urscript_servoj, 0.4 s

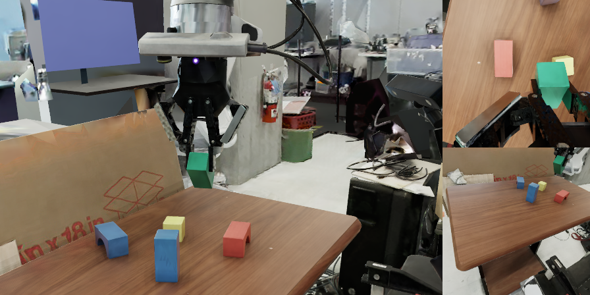R joints -7 24 0 -112 7 132 56, 599 -54 121, -5 10 -99, 92 38 0, 29. Camera 195 503 315, 54 -81 -24, -83 -55 0
servoj([-0.1142, 0.4115, -0.0056, -1.9569, 0.1173, 2.3109, 0.9716])
rq_move(172)

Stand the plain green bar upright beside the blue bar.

servoj([-0.2709, 0.6400, 0.1081, -1.6657, 0.3433, 1.9673, 0.7235])
rq_move(254)
